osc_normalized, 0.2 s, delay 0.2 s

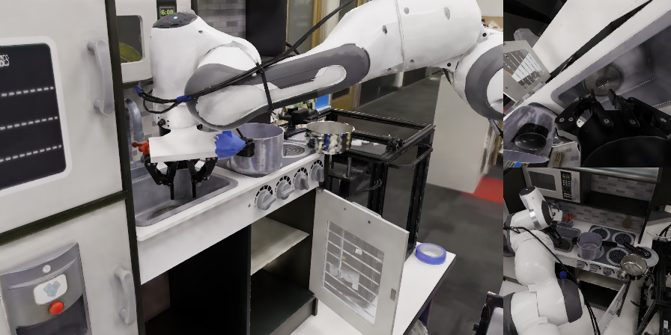R 739 286 517, 20 -19 -96, 66 75 -1, 38. Camera 156 884 886, 53 -77 -36, -82 -58 1

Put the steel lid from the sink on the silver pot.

[0.010, 0.003, -0.067, 0.001, 0.004, 0.002, 0.21]
